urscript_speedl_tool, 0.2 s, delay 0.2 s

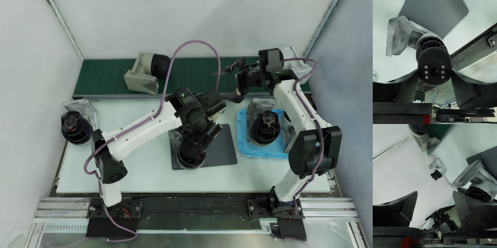R 109 676 564, -77 51 39, 27 81 -52, 86. L 14 735 361, 18 97 19, 75 -1 -66, 73. Camera 951, -2 86 51, 100 2 0

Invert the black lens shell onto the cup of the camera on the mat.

speedl(in_tool([0.000, 0.000, 0.000, 0.00, 0.00, 0.00]), a=5) # right
rq_move(0) # right
speedl(in_tool([-0.004, 0.004, 0.041, -0.05, 0.10, 0.00]), a=5) # left
rq_move(160) # left
